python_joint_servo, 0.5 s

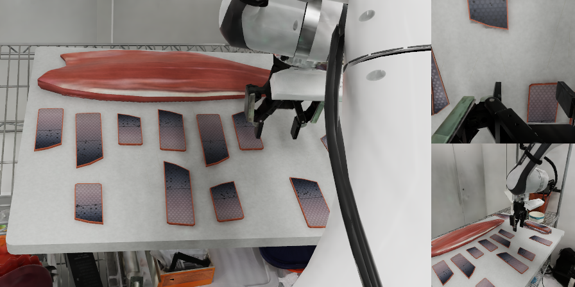R joints -3 46 -8 -95 10 141 -18, 669 -117 82, 1 2 -100, -1 100 2, 64. Camera -126 180 744, 74 -18 -64, -13 -98 13
arm.servo_j([-0.058, 0.807, -0.134, -1.661, 0.174, 2.467, -0.312])
arm.gripper.move(0.064)

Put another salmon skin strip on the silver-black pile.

arm.servo_j([0.054, 0.845, -0.144, -1.620, 0.155, 2.454, -0.189])
